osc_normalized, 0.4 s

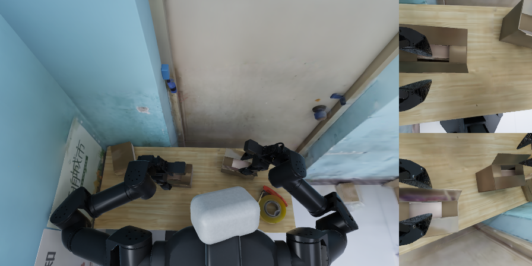R 398 -137 181, 13 49 -87, 97 -26 0, 49. L 324 191 170, -2 -24 -97, -100 9 0, 46. Camera 20 49 1310, 43 1 -90, 0 -100 -1

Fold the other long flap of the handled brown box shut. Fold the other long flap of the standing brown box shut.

[-0.084, 0.012, -0.255, 0.004, -0.003, 0.001, -0.09, 0.056, -0.006, -0.179, 0.033, -0.004, -0.010, -0.01]
